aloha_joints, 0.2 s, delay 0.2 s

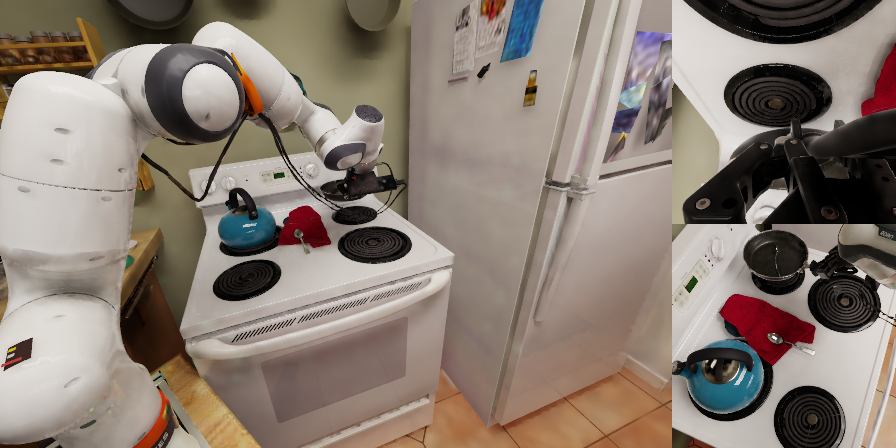R joints -14 23 19 -100 35 143 -75, 749 107 142, 38 47 -80, -78 62 0, 31. Camera 39 -435 462, 67 60 -43, 64 -77 -9
[-0.245, 0.398, 0.334, -1.742, 0.612, 2.499, -1.313, 0.35]

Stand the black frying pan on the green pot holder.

[-0.309, 0.030, 0.356, -2.063, 0.760, 2.413, -1.391, 0.00]
